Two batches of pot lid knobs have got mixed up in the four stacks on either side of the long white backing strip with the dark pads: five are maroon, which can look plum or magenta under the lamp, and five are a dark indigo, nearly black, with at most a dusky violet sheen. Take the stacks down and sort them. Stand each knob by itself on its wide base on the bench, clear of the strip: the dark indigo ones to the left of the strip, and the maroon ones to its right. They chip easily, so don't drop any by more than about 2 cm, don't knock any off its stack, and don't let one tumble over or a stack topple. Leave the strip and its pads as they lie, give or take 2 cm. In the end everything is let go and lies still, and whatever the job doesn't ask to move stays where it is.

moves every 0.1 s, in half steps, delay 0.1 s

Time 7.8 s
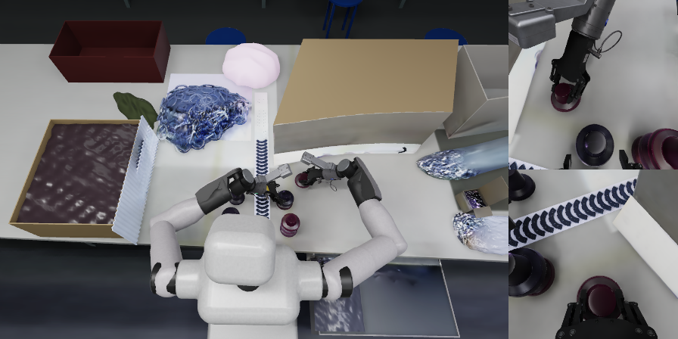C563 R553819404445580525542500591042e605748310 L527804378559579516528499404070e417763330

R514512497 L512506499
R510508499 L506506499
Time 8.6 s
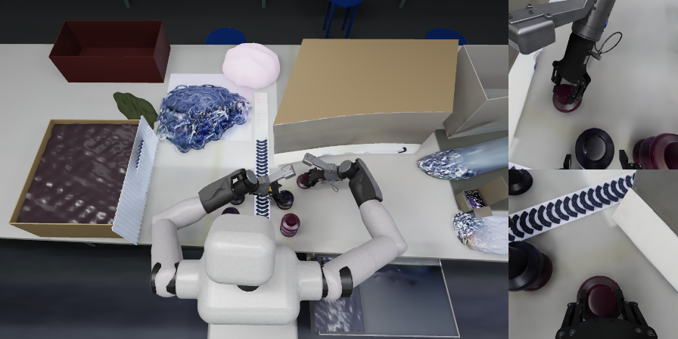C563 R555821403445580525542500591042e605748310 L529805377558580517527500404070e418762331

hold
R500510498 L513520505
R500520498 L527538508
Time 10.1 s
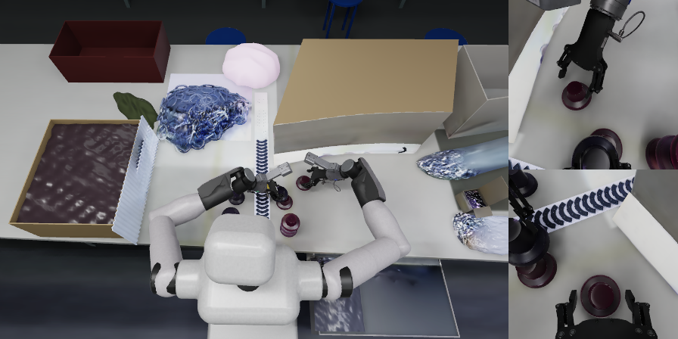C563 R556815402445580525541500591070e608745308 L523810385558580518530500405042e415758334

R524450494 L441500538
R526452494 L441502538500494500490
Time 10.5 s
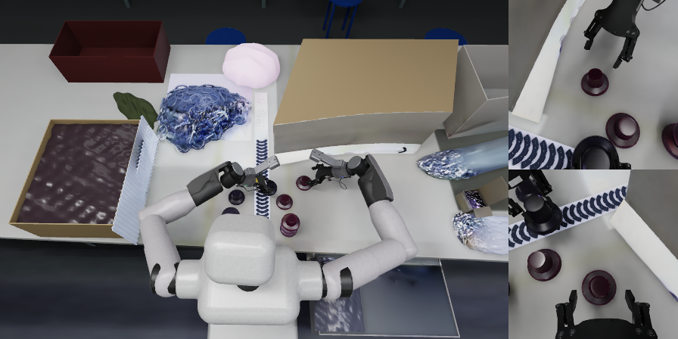C563 R560807401445580525542500591070e610742306 L512811392557580520534499406042e408754333

L441508540
L441512538502494500490
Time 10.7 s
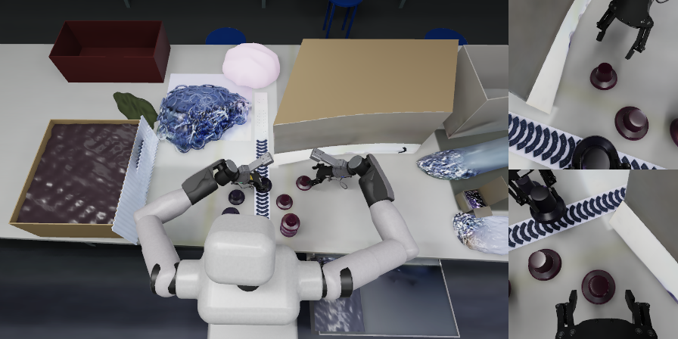C563 R560806401445580525541500591070e611742306 L506811395557580521535499406042e405752332

L439514540502494500490
L441514536500494500490
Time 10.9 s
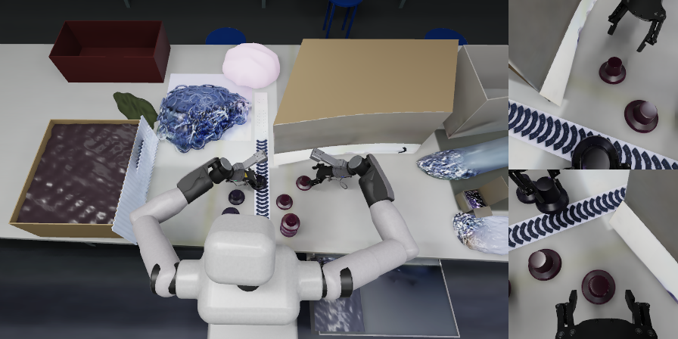C563 R560806401445580525542500591070e611741305 L501813399557579523537500407042e403751331

L441516536
L443518536500494500490
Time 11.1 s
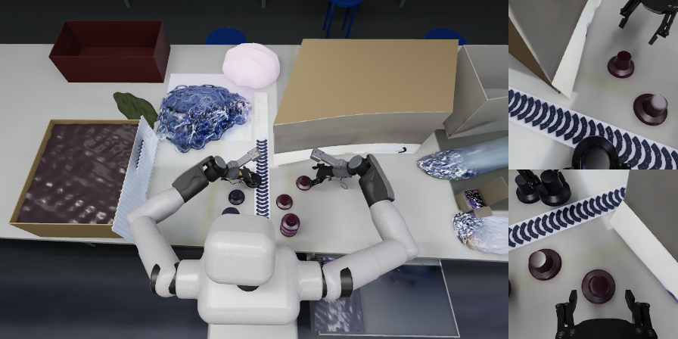C563 R560806400445580525542500591070e611741305 L495814403556579523539500408042e401750330

L447520533
L454518526500496500490
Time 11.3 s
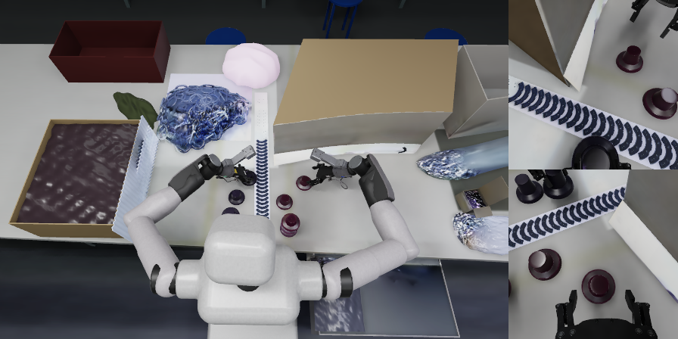C563 R560806401445580525542500591070e611741305 L490816406556579524541500409042e399750330

L464516521
L481508514
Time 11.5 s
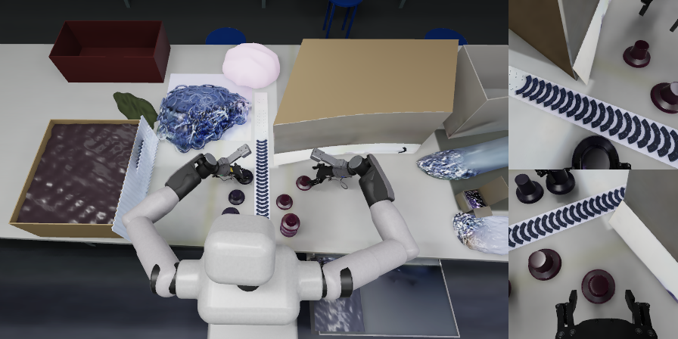C563 R560806401445580525542500591070e611741305 L486818408555579525541500409042e399749330

L485508509500498502490
L485508509
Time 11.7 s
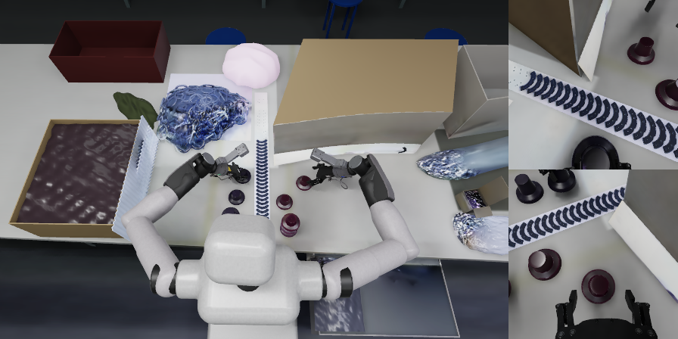C563 R560806401445580525542500591070e611741305 L484818409555580525542500409042e399749330

L485508509
L487508509
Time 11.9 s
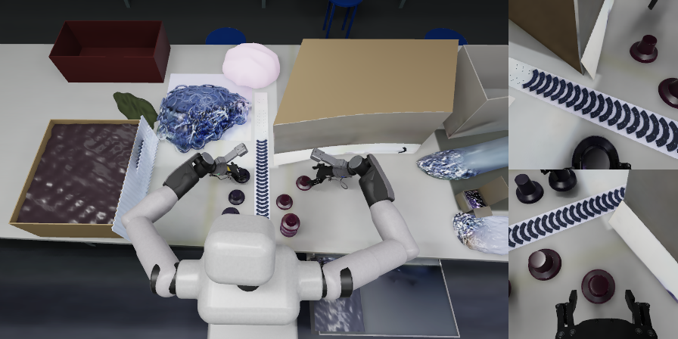C563 R560806401445580525542500591070e611741305 L483820410554580526542500409042e399749330

L489506509500498500490
L489506507
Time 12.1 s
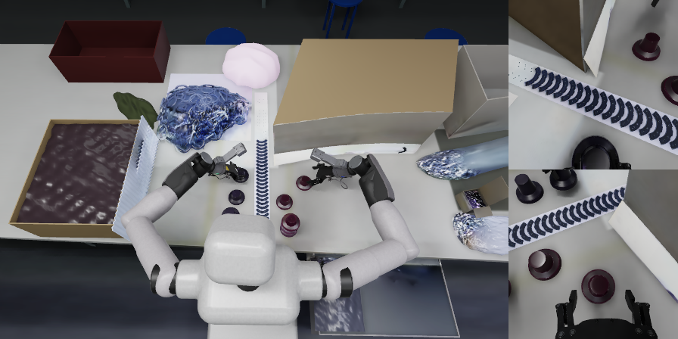C563 R560806401445580525542500591070e611741305 L481820411554580526543500410042e399749330

L490506505
L490506505
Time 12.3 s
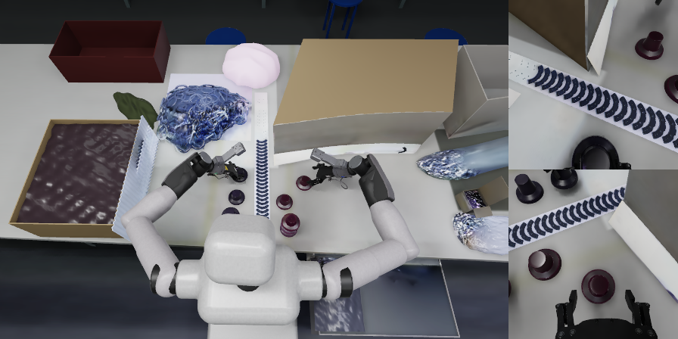C563 R560806401445580525542500591070e611741305 L480820412554580526543500410042e399749330

L494504503
Re502490502
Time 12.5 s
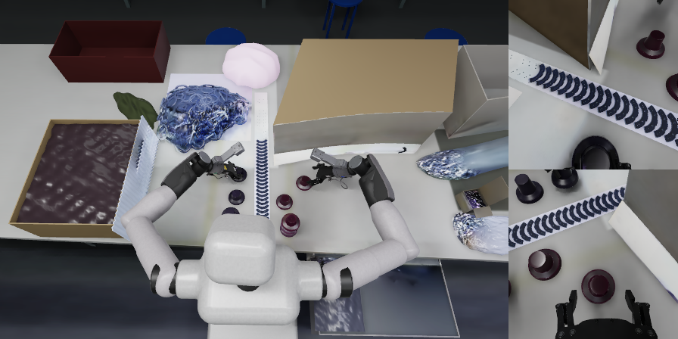C563 R560806401445580525542500591070e611741305 L479821413554580526544500410042e399749330

Re502490502
hold
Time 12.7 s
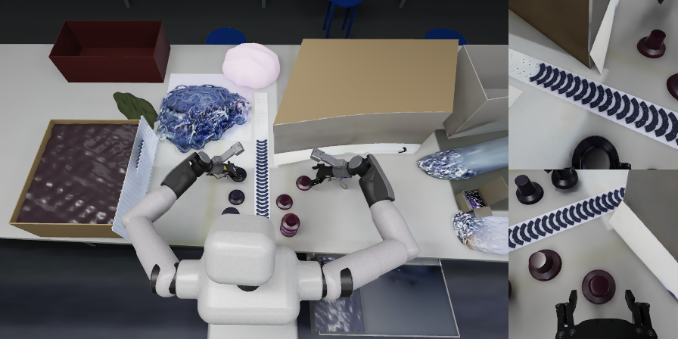C563 R560806400445580525542500591070e611741306 L479821413554580526544500410042e399749330

hold
hold
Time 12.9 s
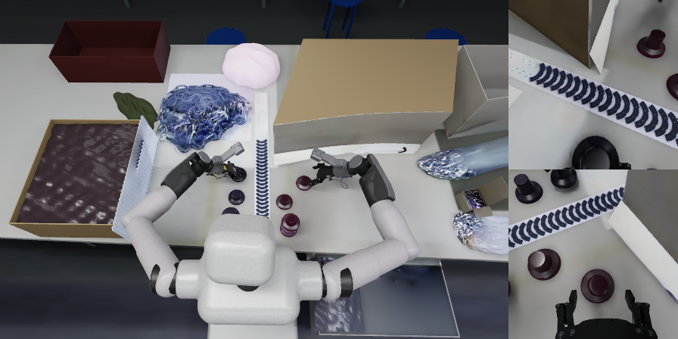C563 R560806401445580526542499591070e611740306 L479821412554580526543500410042e399749330

hold
hold
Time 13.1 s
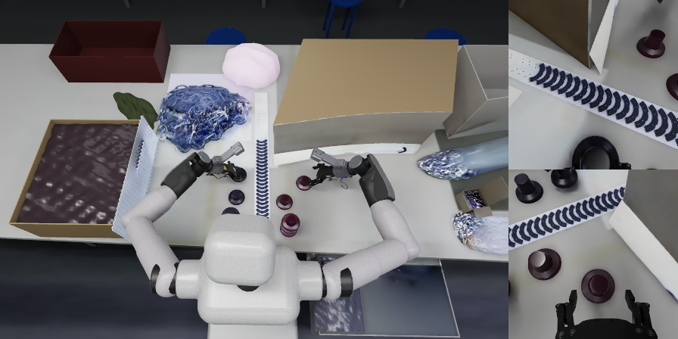C563 R560806400445580525542500591070e611740306 L480821412554580526543500410042e399749330

hold
hold
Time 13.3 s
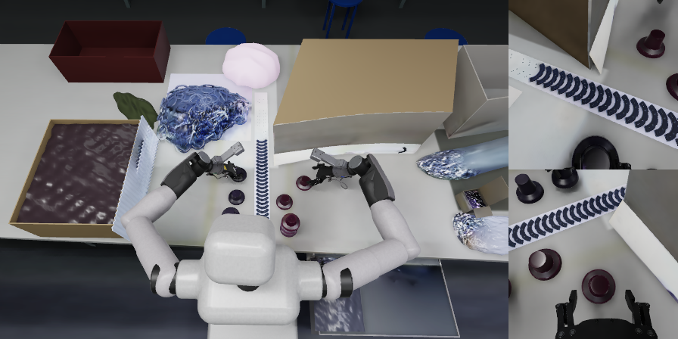C563 R560806400445580525542500591070e611740306 L480821412554580526543500410042e399749330

L500510500
L500520500
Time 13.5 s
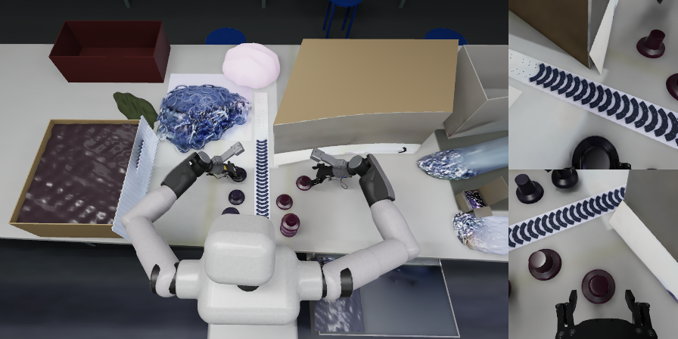C563 R560806401445580525542500591070e611740306 L480821413554580526543500410042e399749330

L500524496
L501522494
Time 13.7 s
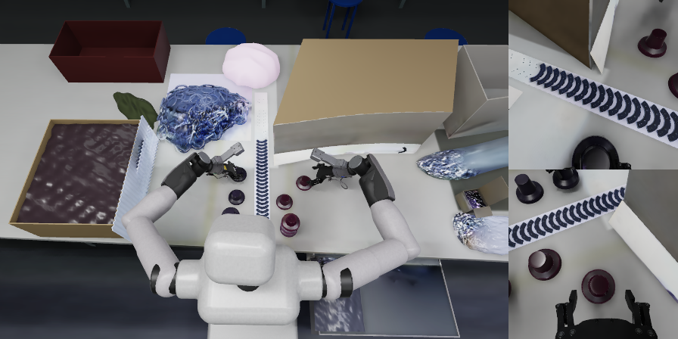C563 R560806401445580525542500591070e611740306 L480823413554580526543500410042e399750330

L502514498
L500510498
